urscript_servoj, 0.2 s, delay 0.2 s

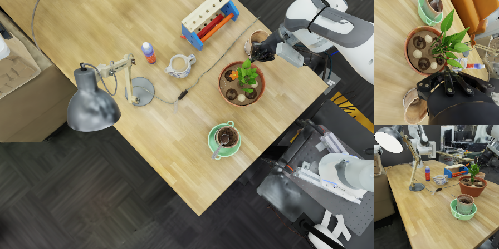R joints 7 26 -30 -116 66 120 -11, 599 -95 187, 28 57 -77, 74 39 55, 0. Camera 578 331 1051, 6 -7 -100, -77 -64 0
servoj([0.1181, 0.4617, -0.5316, -2.0167, 1.1471, 2.0877, -0.1970])
rq_move(254)

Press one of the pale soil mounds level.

servoj([0.1303, 0.5970, -0.5356, -1.8621, 0.9970, 1.9780, 0.0723])
rq_move(255)
